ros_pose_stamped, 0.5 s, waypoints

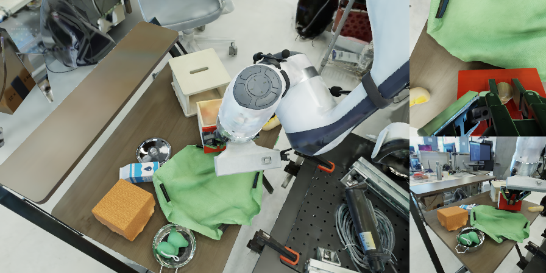R 530 -4 83, 22 -22 -95, 74 68 1, 24. Camera 359 363 730, 30 -46 -84, -84 -54 0
pose: {position: {x: 0.5300, y: -0.0044, z: 0.0830}, orientation: {x: 0.398, y: 0.904, z: -0.059, w: 0.147}}
gripper: {position: 0.0237}

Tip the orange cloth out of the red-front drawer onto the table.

pose: {position: {x: 0.5333, y: -0.0028, z: 0.0811}, orientation: {x: 0.399, y: 0.905, z: -0.053, w: 0.136}}
gripper: {position: 0.0001}
